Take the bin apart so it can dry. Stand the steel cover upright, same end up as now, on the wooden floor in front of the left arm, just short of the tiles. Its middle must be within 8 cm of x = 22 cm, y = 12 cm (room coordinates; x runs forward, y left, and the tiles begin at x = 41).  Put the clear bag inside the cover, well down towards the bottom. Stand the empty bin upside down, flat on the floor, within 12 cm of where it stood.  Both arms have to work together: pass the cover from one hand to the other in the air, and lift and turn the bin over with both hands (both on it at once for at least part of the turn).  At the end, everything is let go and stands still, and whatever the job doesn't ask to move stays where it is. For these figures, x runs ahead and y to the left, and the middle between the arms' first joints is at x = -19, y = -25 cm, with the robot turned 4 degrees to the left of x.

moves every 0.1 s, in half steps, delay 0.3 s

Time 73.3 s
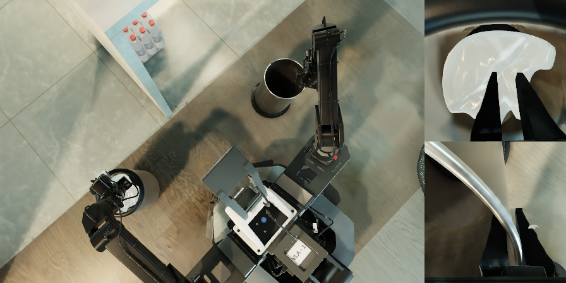C581 R602791360500600500597500476006 L395792246474592529574499567014

hold
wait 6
R500470500 L501502499500498500523
R500440500 L501502499500498500523
R500432506 L500500500500500500517
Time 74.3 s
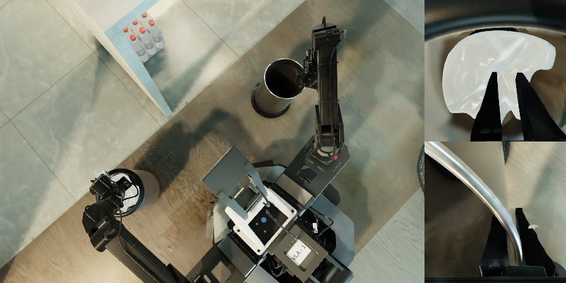C581 R602791360500600500597500476006 L394792246474592529574500568014

R491428511506500503495 L499496501
R487422510507498502495 L499496501
R487430507506498503495
R473442489506496503495
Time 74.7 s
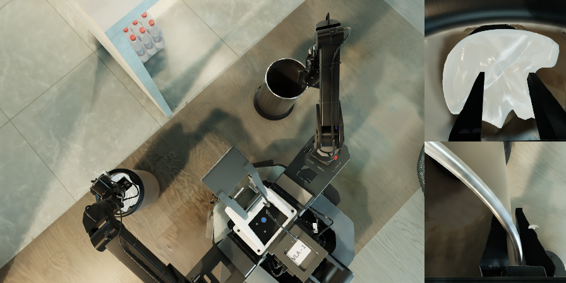C581 R602782358502600497597498477006 L394793245474592529574500568036

R460450475503494503495
R467464479503494503495
R465480483501494504495 L503470500
R467486482503494503495 L506440497
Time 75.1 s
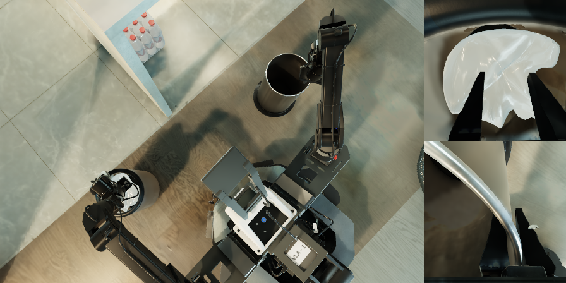C581 R599770356503600499598497479006 L394793245474592529574500568036

R460484480504492502495 L501420499
R466488491504494504495 L500444500
R468490486504494504495 L506450497
R467490482504494502495 L510442493
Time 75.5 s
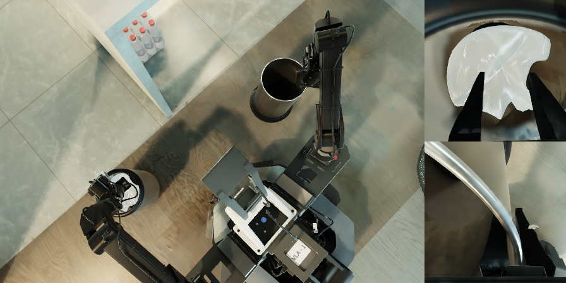C581 R593768350502600498599497483006 L395784245473592529574500568036

R460488478504492502495 L509428495
R465490486503494506495 L501444501
R466490485503494506495 L508448500500500500512
R465490481503494503495 L520444498497500497512
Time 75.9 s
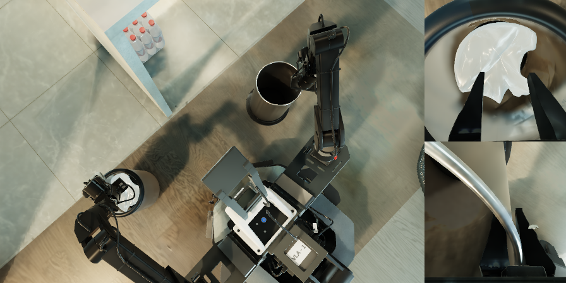C581 R588767346503600499599497488006 L395772244473592529574500568036

R457488478506492503495 L521428499497502497507
R465490486504494504495 L511446509
R461490476501492504495 L527460513499504499500
R449488466503492503495 L548464515493506496500
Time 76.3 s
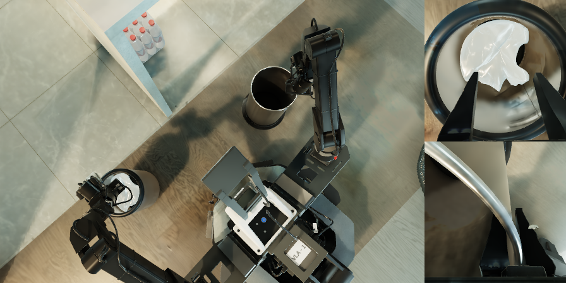C581 R582766341502600499600498491006 L397761243474592528573500568048

R435486457503486506495 L563460526493510493500
R431486453501484507495 L561456530496510496500
R435486454501486504495 L560462529494510497500
R436486456501486504495 L563464529493510496500
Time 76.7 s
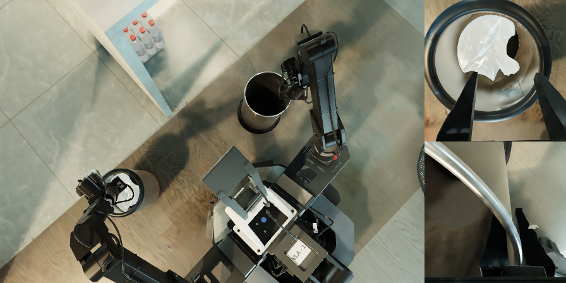C581 R574765335503600500600497497006 L404753246477594526576501565048

R433488456503486506495 L563466529495510494500
R432488454503486506495 L561464533495510494500
R433486456503486506495 L561466530493510496500
R433486453501486507495 L563466531496512496500
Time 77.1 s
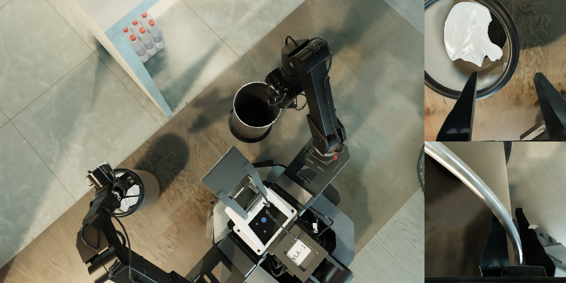C581 R563763325503600499600497505006 L416747250482596522580501561048

R433486453500486506495 L564470530495512494500
R429486454500486506495 L564472530493510496500
R428486456500486508495 L567476530493510496500
R425486455501486510495 L570478530495512494500
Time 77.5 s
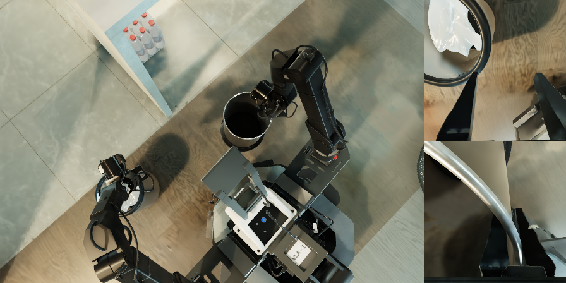C581 R554762315504600500599496513006 L428741255486597518583502555048

R426486454501488507495 L570484527492512494500
R426486454501488507495 L570486527492512494500
R426488451498486507495 L571490529493512496500
R428488450498488507495 L571492529493512496500
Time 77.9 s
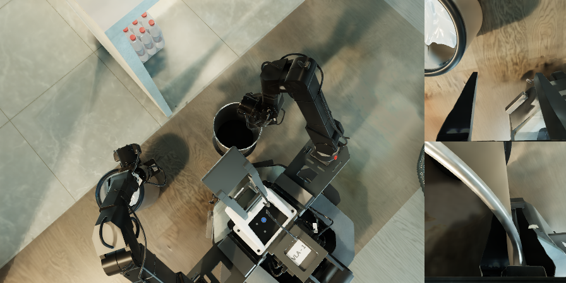C581 R542760306504600501598496521006 L441736260490599513587502550048

R428488450498488507495 L573494527492512494500
R426486451501488507495 L571496526492512494500
R446488469500492508495 L545498518496508496500
R451488472498494507495 L539498515497506497500
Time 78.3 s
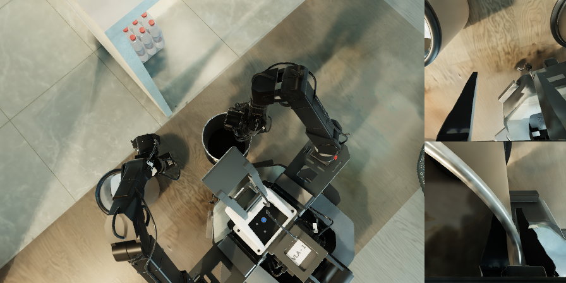C581 R532758296504600501596496529006 L454735264495600508590501544048

R453488473500496506495 L541498514494504497500
R450490467498494507495 L545496518496508496500
R458490476497496508495 L531500512497506497500
R471490489498500507495 L524500508499504499500
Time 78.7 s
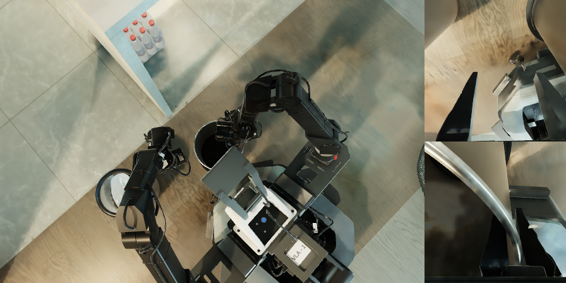C581 R525758291504600502594495534006 L463734267497600505592500540048

R483492497500502506495 L524498508
R486492497 L525498509499504499500
R486492497498500507495 L521500508
R486492497498500507495 L518500508497502497500
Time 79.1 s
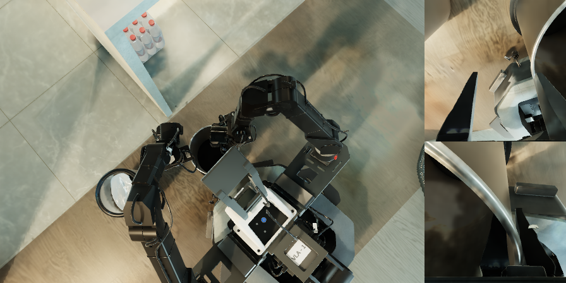C581 R521757288503600501593496536006 L468734269499600503593500538048

R486492497500502506495 L518498505
R489494500 L518498508499504499500
R493496501 L518498505
R496498501 L513500505
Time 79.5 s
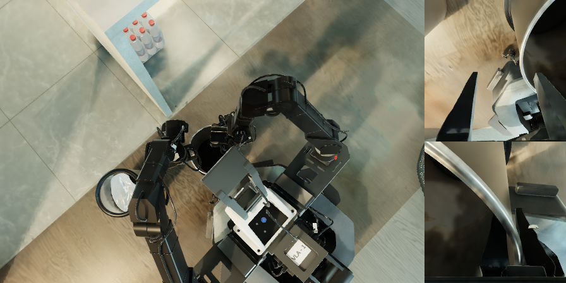C581 R520757288502600501593498536006 L471734270500600502593500536048

L507500502
L504500502
L506498500
L506500500
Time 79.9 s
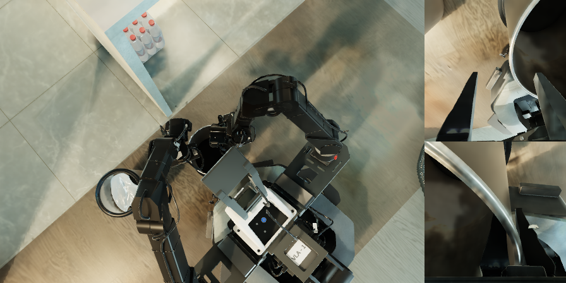C581 R520756288501600501593499536006 L473734271500600501594499535048

L503500500
hold
hold
L508524500
L517550500
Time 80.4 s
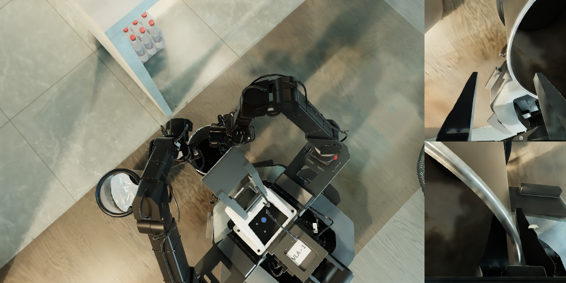C581 R519756288501600501593499536006 L473734271500600501594499535048

L514568495
L507568493
L500542494
L496536496
L496536498
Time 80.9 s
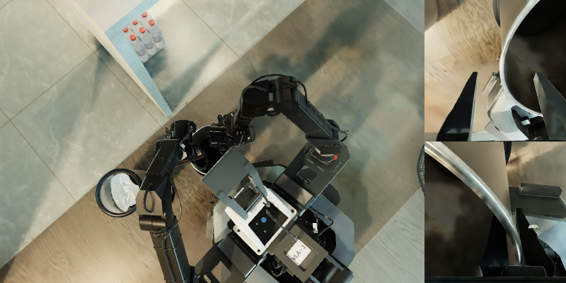C581 R519756288501600501593499536006 L476744272500600502594499534048

L496534498
L497534494
L499520496
L497516497
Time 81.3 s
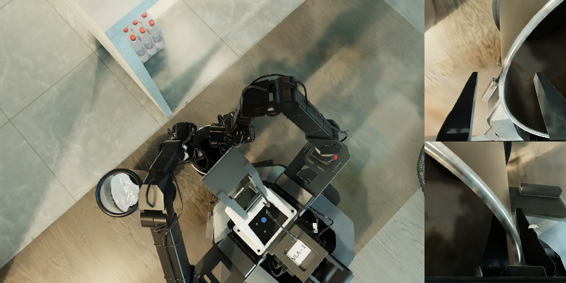C581 R519756288501600501593499536006 L476751272500600502594499534048

L497516497
L497518497
L496518496
L497518497
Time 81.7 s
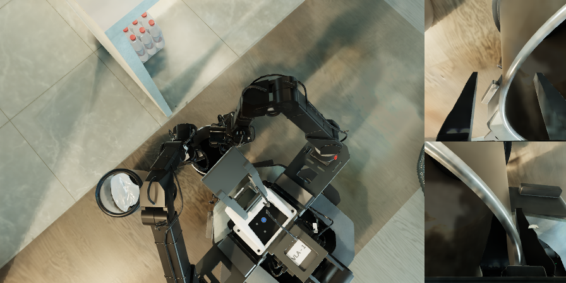C581 R519756288501600501593499536006 L476754272500600502594499534048

L497516497
L497510497497500500460
L497506497497500500460
L496504498500500500467
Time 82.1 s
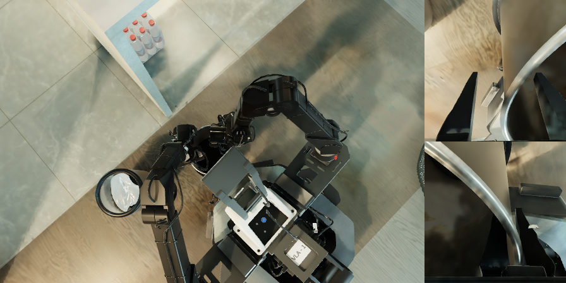C581 R519756288501600501593499536006 L476757272500600502594499534048

L496502498500500500486
L496500501501500501495
L497500500500500503495
L499500501500500503495
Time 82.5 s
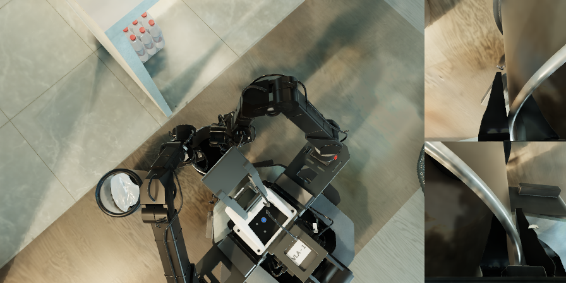C581 R520756288501600501594498535006 L476758271502600501594498534006

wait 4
R500498500499500501540
R500498500499500501540
R507502502501498499532 L503498500
R516510502502498493513 L510482510505500490495
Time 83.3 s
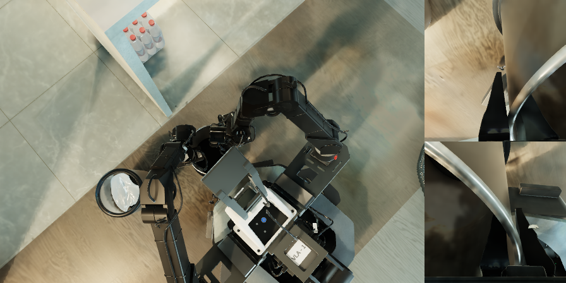C581 R519756287499600500594501535016 L475758271498600500594501534006

R514508500500500494500 L502480517509498495495
R510506502 L497486514506498500495
R507502502 L498496504
R504502502 L502502496
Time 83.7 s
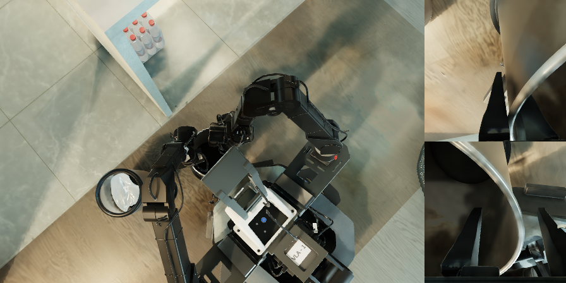C581 R518756287498600500594502535048 L476759270500600499594500534006

R503472500 L503504494
R501442501 L502504496
R493420501
R490416504501500507500
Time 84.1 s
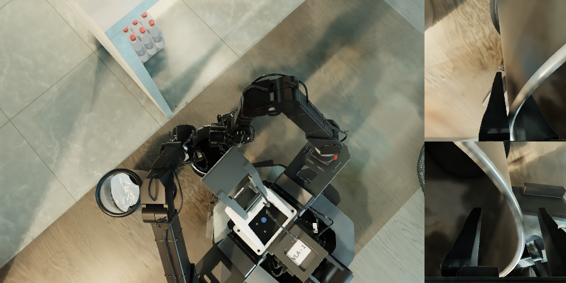C581 R520755287501600500593499536048 L475758271500600500594500535006

R497420506501498507500
R500424508500500506500
R509436524503500511500
R520448539504498518500
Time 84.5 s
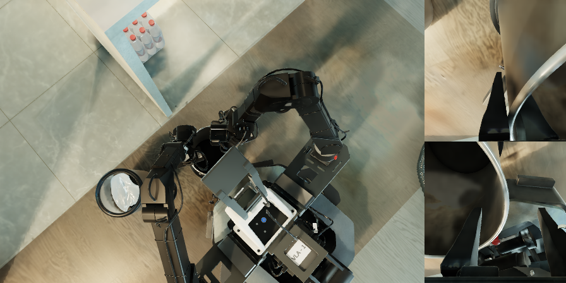C581 R520740288500600501593500536048 L476759270500600499594500534006

R531458548504500518500 L500478503507496487495
R535464552504502518500 L500458506513492476495
R534466553504500521500 L498440510519490471495
R535466552504502521500 L493438515519488474495
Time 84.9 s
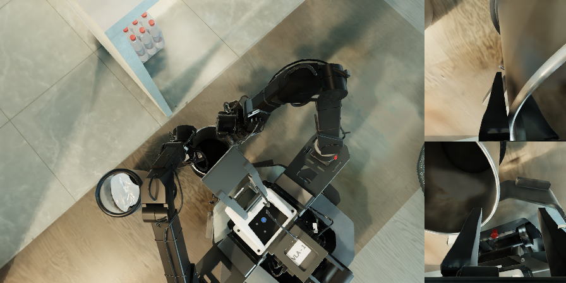C581 R523729295491600503592508538048 L476758270503600500594497535006

R535466552505502520500 L491442511519488474495
R534466553505502520500 L496446507518490472495
R534464553505502523500 L498444507516490471495
R532464555505504523500 L498442510518490469495
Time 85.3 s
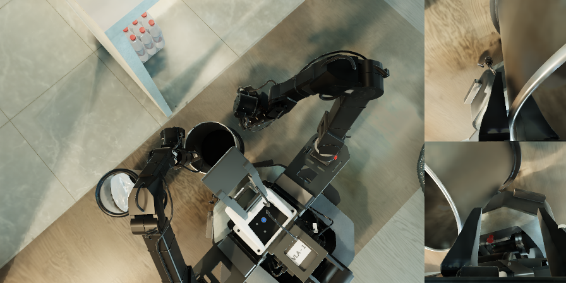C581 R530723304477597504590519540048 L476747272523597513588474540006

R532462555508504526500 L497440514521488469495
R531460556509504527500 L497438514521488469495
R530458555509504530500 L498438513521488469495
R528458556509504533500 L500438514521490469495
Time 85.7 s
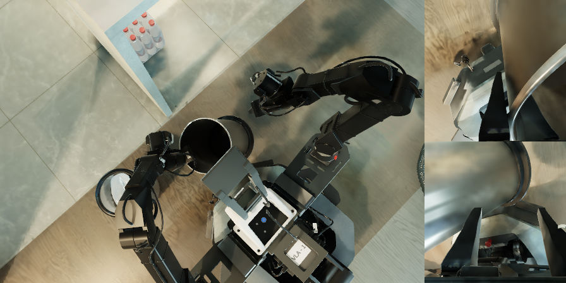C581 R536716314462592506584533542048 L477737272540588524578453542006

R524460552510504534500 L500438514521490469495
R520462547512506533500 L500436514522490468495
R517464542512504533500 L500434514522490468495
R517464539509504533500 L500432514522490468495
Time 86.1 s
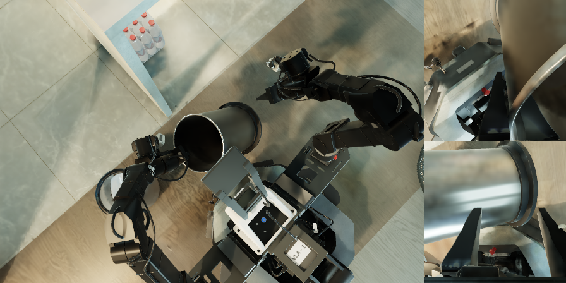C581 R540707323440580508573551546048 L476727274554576536563435542006

R513482526505504517500 L500454511518494481495
R510500513503506503500 L500476508512500492495
R503500503 L503490506506502497495
L503492506504502496495
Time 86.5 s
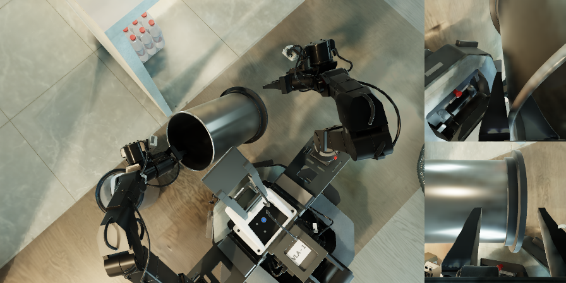C581 R543701329425565513562562548048 L476717275563561548548421538006

L504488507507502496495
L504486510507502496495
L503486509507500496495
L500490506
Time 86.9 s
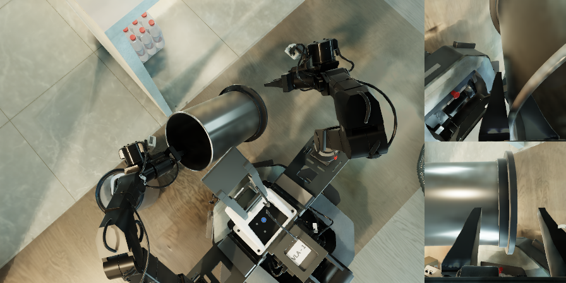C581 R543701330425565513562562548048 L476718275563562547548421539006

L501494501
hold
hold
hold
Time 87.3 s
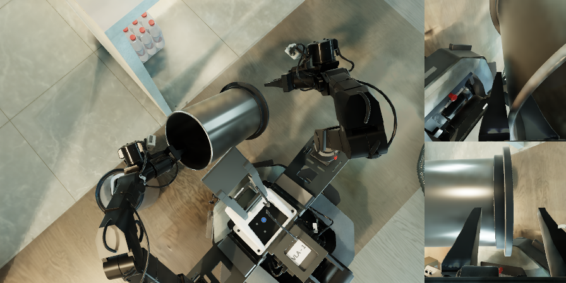C581 R543701330425565513562562548048 L476716276564559549547419536006

hold
hold
R489526491
R481550485499500501500
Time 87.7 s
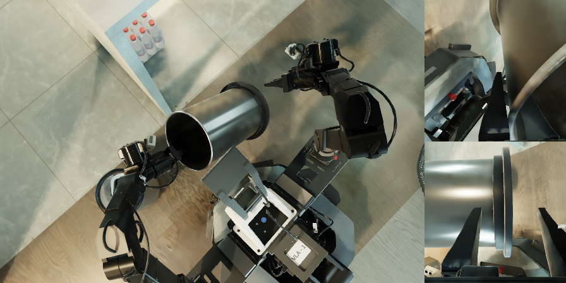C581 R543701330425565513562562548048 L476716276564559549547419536006

R484542477494496503500
R486538480494496503500
R483536485
R484538480
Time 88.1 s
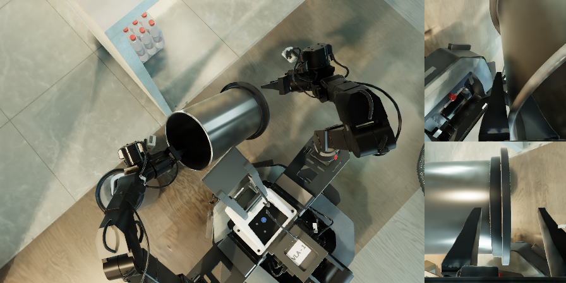C581 R541707328424564513562563548048 L476716276564559549547419536006

R488532481
R489526486
R489520488
R490518487
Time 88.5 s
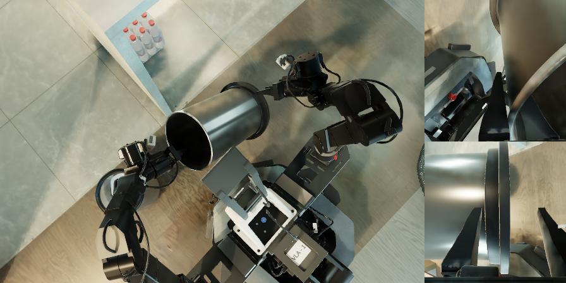C581 R538712326424563514561563549048 L476716276564559549547419536006

R492516488
R492516488
R492516488
R495514489
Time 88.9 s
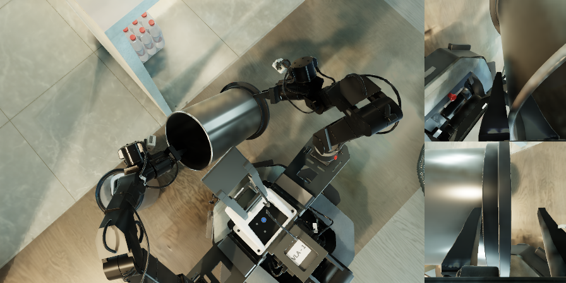C581 R536715325424563514561563549048 L476716276564559549547419536006

R497510489496498498460 L504496502
R499506490496500498460 L506496503
R500506494496500498467 L506496503
R500506494496500498486 L504496502
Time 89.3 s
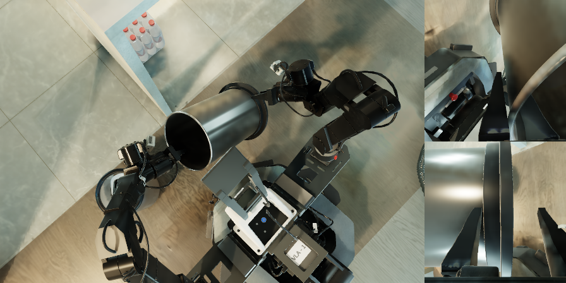C581 R535717324423563514560563549034 L476717275563560549547420537006

R502506496497500500490 L503496503
R502504496497500500490 L503496503
R502504496499500499490 L503496503
L501496501
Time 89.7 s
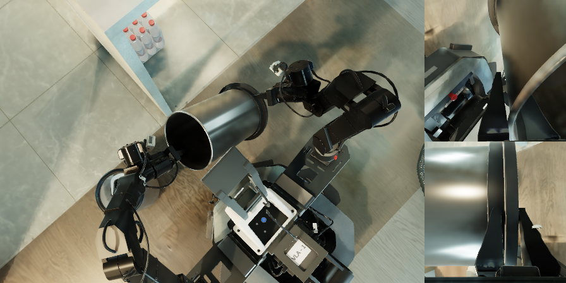C581 R535717324424563514561563549011 L476717275563560549547420537007

L501496501
L501496501
hold
L501496501
L501496501
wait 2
R508476514506500492490 L509500519506502492494
R516452529512500483490 L517504533515502483494
R516438537517500484490 L519504543520502484494
R512436539519500482490 L520504544520500484494
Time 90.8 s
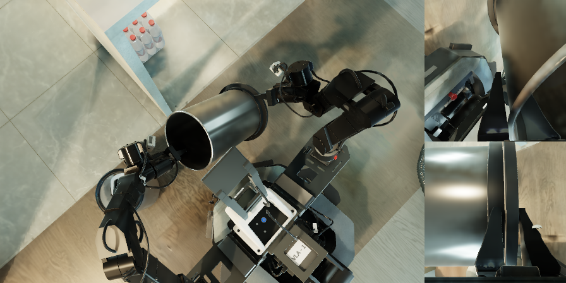C581 R535717324426565513563562548011 L477717276565558548545419538007

R513436537516500479490 L524506546518500481494
R512440533515500483490 L523506542516500485493
R512440533516500482490 L526504545516500485493
R512434536518500481490 L527504552517500484493
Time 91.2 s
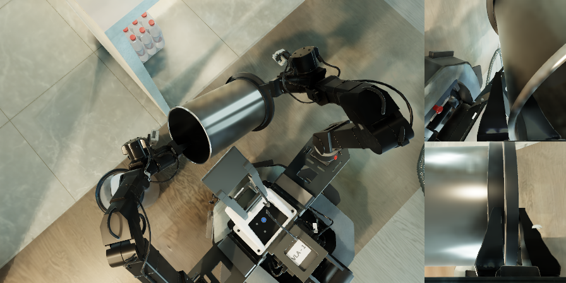C581 R539705331435573522570546554011 L481719284572542554532409527008

R508440531516500482490 L524506546516500485493
R505440531516500482490 L526504547517498486493
R505434531519498479490 L531504553519498482493
R502444528516498485490 L526506547516498488493
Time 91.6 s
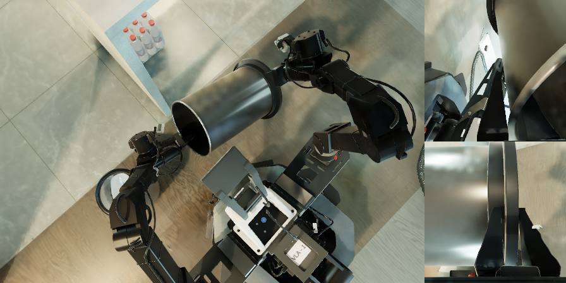C581 R541693337446579529576531558011 L486720292577527558520404518008

R501444527515500483490 L528504550515498486493
R501436533519500479490 L532504557517496484493
R498446527515498483490 L528504550516496488493
R495448527516498485490 L528502550516496488493
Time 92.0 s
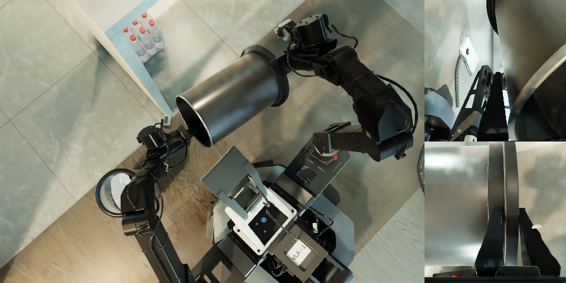C581 R543683342457582537579515559011 L491721301580510559506401508008

R494446528517498484490 L530502555516494485494
R492448524517496484490 L528500553516494488494
R493468515510496493490 L513498534510494496494
R491474514509496495490 L509496530509492497494
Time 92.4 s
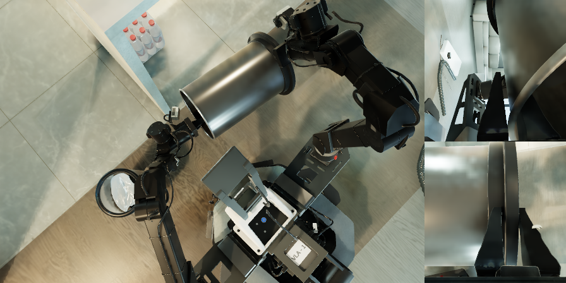C581 R544673347469583546580497560011 L498721310581493558492400498007

R493472515509498492490 L509496533507492493494
R493474513509498492490 L510496534507492493494
R491478511509498495490 L508496531507490496494
R491480511507498496490 L504494527506490497494
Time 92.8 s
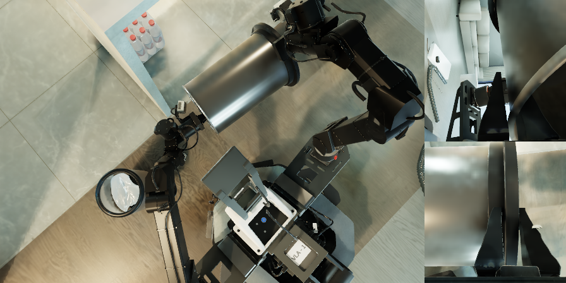C581 R543667349475583550579488560011 L502722315581485557486401493007

R493482510506498497490 L504494527506490497495
R494482511506498497490 L501494527506490497495
R493482510506498497490 L501494527506488497495
R493482510506498497490 L501494527504488496495
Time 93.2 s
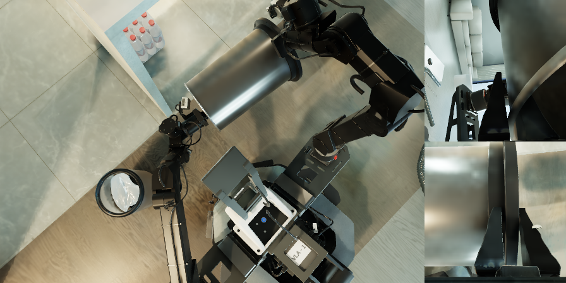C581 R543664350479582553579482559011 L504722318581480556483402490006

R493488507506498500490 L497494523503488497495
R493492507 L492494518503488500495
R491492505 L490494515501488501495
R491492505 L490494515500488500495
